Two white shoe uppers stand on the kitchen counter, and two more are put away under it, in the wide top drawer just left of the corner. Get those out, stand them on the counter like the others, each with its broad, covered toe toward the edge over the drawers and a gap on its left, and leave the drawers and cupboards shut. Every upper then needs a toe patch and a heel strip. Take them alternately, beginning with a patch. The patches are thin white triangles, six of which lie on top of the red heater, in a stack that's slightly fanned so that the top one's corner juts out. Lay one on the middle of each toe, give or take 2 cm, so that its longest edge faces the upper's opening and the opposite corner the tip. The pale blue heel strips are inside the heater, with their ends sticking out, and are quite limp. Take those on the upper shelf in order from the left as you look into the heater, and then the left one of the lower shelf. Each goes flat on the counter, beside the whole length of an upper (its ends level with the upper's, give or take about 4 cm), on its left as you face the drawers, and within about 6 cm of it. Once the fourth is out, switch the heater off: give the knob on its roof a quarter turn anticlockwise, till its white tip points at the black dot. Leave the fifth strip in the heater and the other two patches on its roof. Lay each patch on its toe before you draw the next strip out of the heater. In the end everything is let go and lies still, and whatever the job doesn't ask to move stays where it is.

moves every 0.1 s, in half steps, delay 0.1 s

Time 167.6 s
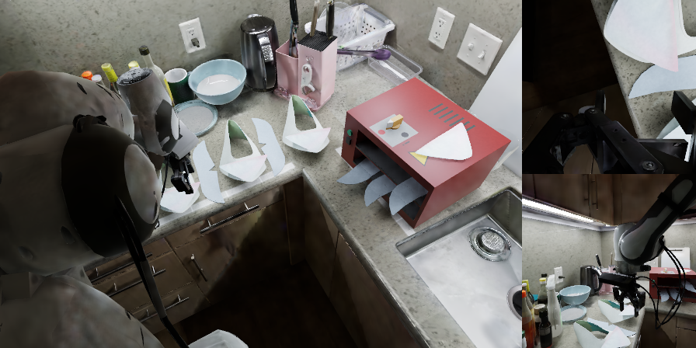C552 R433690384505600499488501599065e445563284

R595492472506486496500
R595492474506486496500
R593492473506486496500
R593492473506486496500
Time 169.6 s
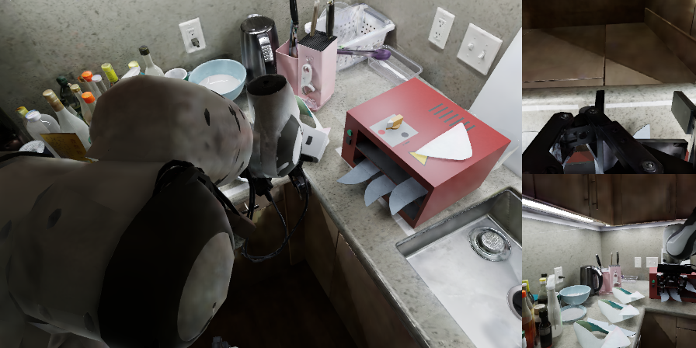C552 R506687373514599506462500592065e463559275

R587502484504486493500
R588504487504486495500
R590506487502486494500
R594504490502486492500
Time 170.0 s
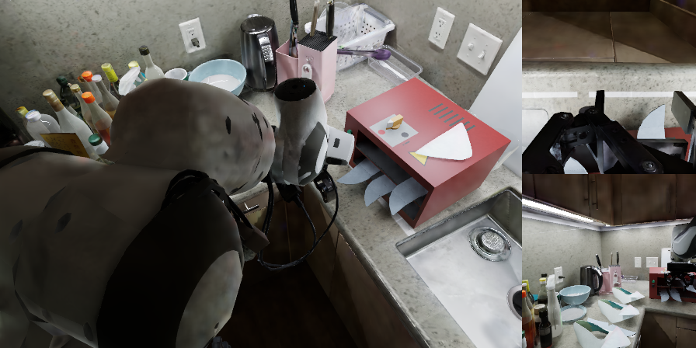C552 R517686370516598508457500590065e465559275

R597504494502486492500
R598504496502486492500
R598504496502488492500
R600502497501488490500
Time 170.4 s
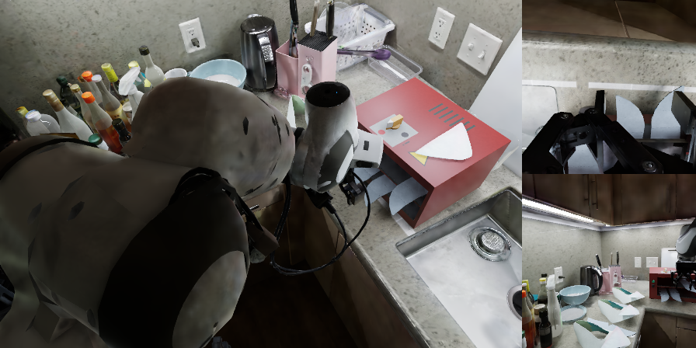C552 R532686367517598510451499587065e466561278

R600502497501488490500
R571504500501490492500
R567504501500490494500
R560504503500492494500
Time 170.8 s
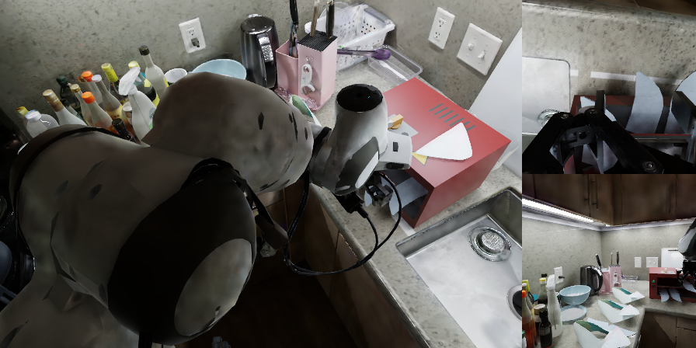C552 R545685365518598511447500585065e468562282

R560502503500492494500
R547504503500494494500
R541504503500494494500
R534504505502494494500
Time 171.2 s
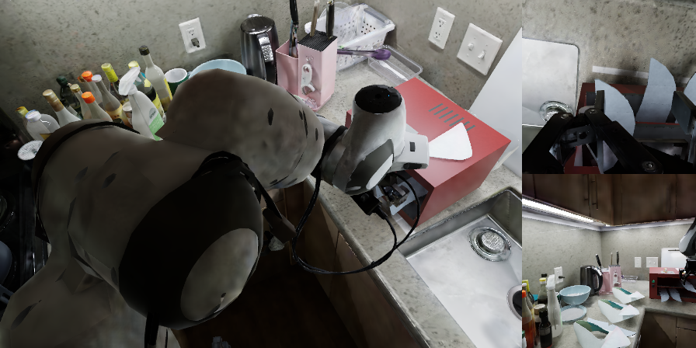C552 R553685364519597512445501583065e469564285

R532502504502494494500
R532502504502496494500
R530502504502496494500
R530502505501496496500
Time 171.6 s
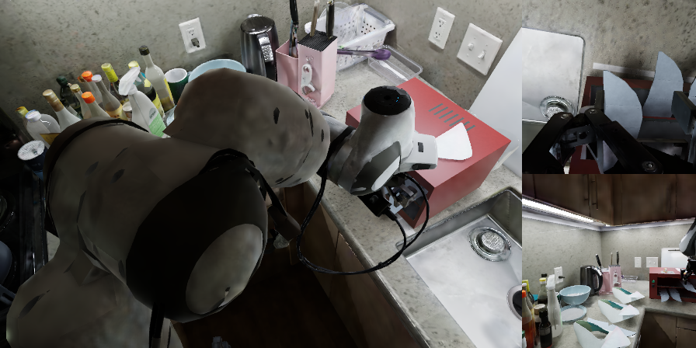C552 R556685364520597513443501582065e470564286

R528502505501496496500
R528502505
R522502505
R515502505
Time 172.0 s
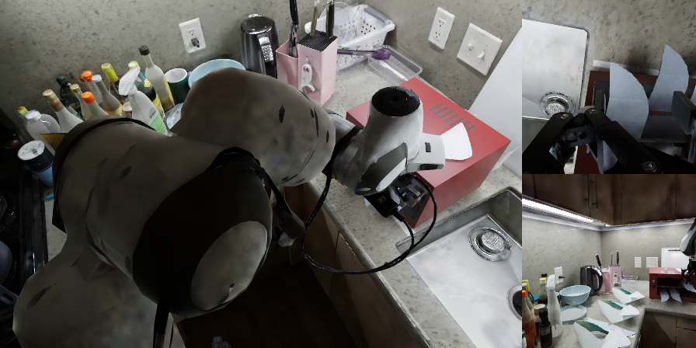C552 R559685364520597513442501582065e471565287

R509502505
R507502504
R505502504
R506502502
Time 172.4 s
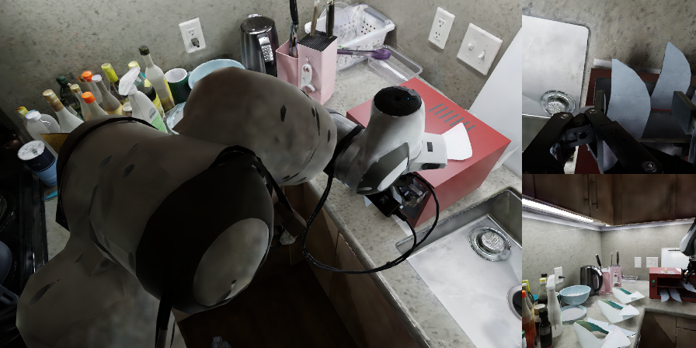C552 R560685364520597513442501581065e471565288

R504502501
hold
hold
hold
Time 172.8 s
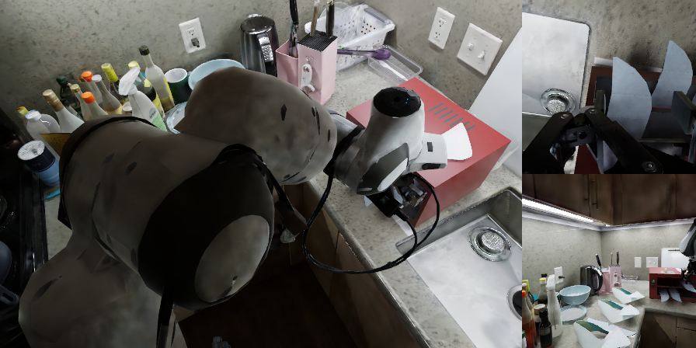C552 R561686364521597513441502581065e471566289

hold
R501516503
R505532504
R509550505
R513562504
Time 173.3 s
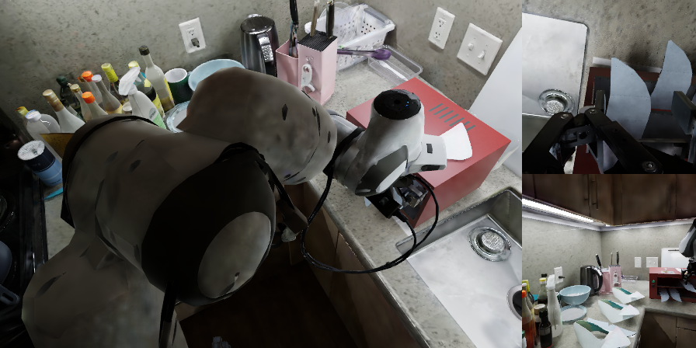C552 R561688365521597514441501581065e472567290

R516566507499502497500
R518566510
R514546509
R510526508
